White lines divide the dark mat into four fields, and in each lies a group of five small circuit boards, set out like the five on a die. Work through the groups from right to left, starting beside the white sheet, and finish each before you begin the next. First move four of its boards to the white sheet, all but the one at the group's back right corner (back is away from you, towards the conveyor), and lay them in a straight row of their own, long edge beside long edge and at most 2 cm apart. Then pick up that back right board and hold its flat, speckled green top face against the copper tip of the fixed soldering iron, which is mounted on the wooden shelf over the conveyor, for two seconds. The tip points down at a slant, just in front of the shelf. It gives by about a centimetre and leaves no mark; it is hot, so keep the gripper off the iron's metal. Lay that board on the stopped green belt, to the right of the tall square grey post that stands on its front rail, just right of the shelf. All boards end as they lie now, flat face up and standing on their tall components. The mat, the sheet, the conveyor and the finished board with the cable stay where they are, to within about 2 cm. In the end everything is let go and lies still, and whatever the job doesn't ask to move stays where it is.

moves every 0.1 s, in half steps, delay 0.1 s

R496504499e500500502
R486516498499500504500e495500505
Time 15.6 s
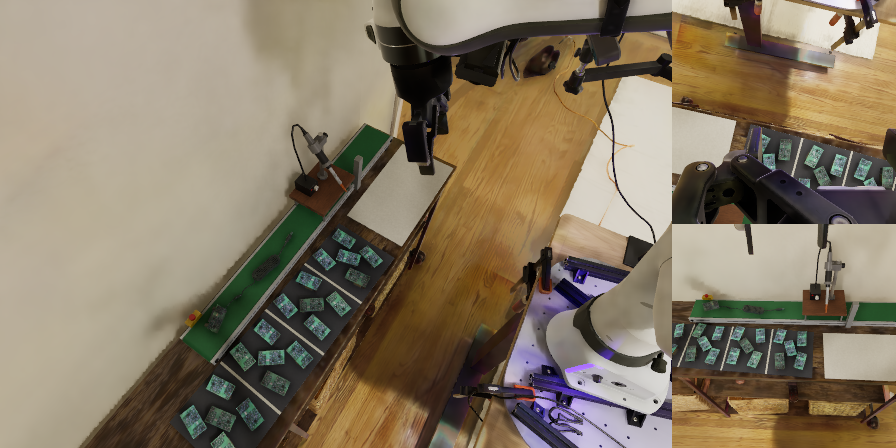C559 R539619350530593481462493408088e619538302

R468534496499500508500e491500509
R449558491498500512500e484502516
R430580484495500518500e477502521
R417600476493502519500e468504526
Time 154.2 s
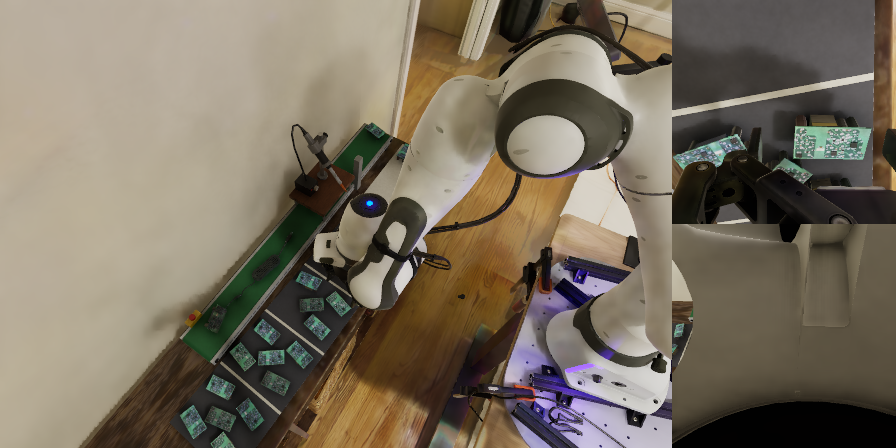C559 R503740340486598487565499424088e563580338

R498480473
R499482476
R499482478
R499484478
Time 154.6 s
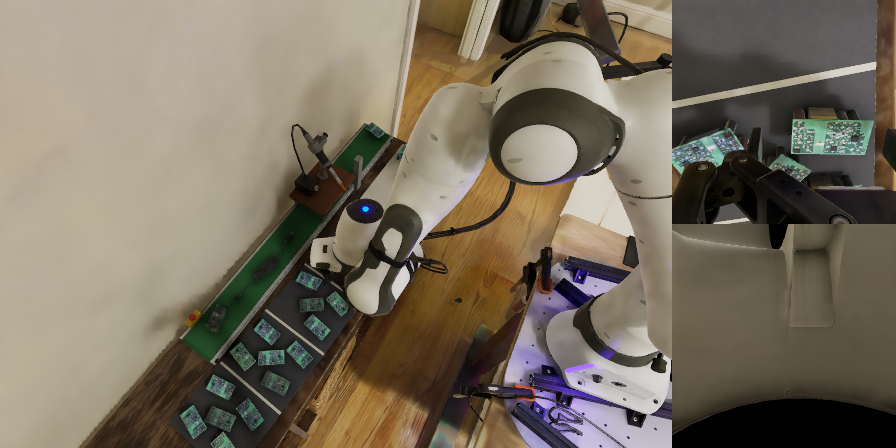C559 R502742337486598486565499424088e561582337

R501480480
R503474482
R504470486
R504466486
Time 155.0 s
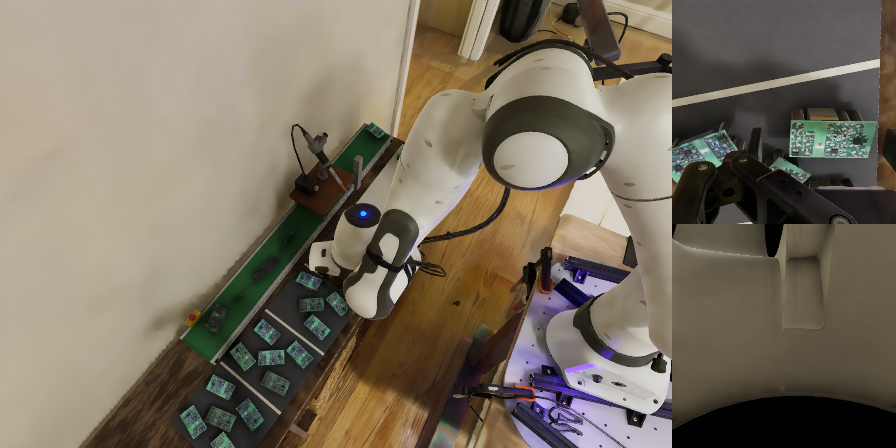C559 R501744337486598486565498424088e560583336

R504464488
R506464487
R504464488
R505462493
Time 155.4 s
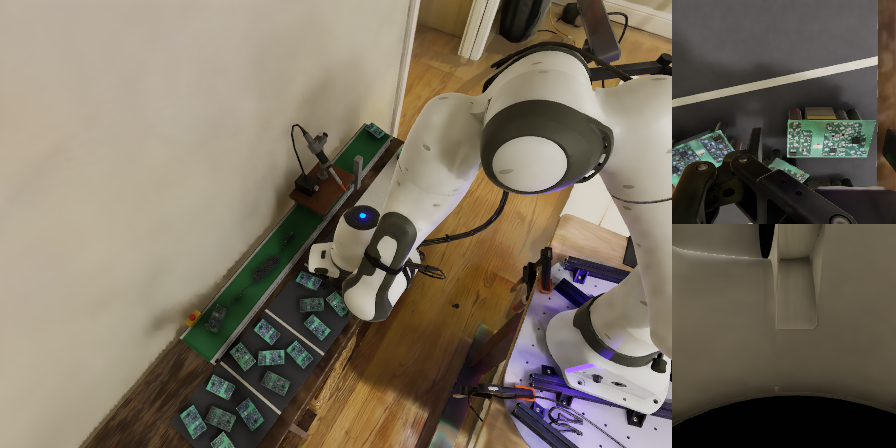C559 R501745335487598487564498423088e559583335

R506462501
R507466505
R505474507
R503486505
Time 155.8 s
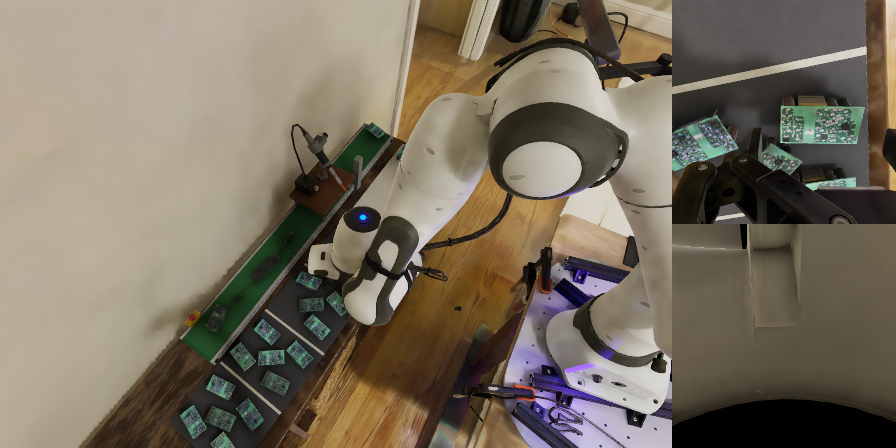C559 R501741335487598488564499424088e560580332

hold
R498504500
R498508500
R496508499
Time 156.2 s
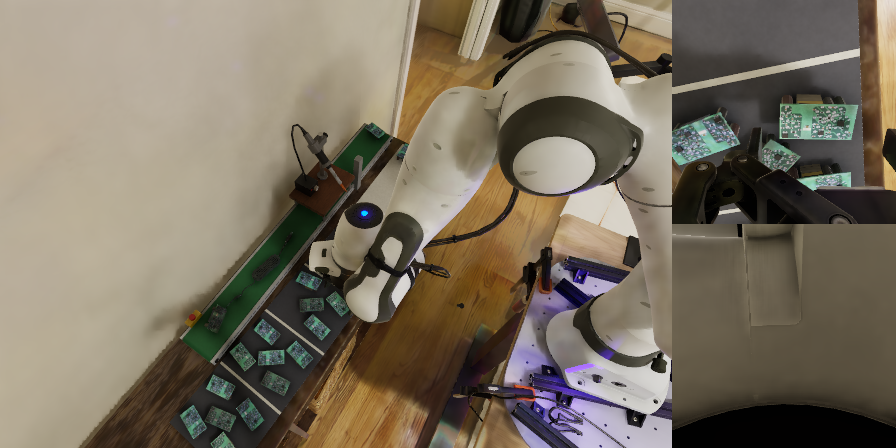C559 R502739335487599488564499423088e561578332

R496508499
R496508499
R494508499
R494508499
R494508497
R492506499
R490504501
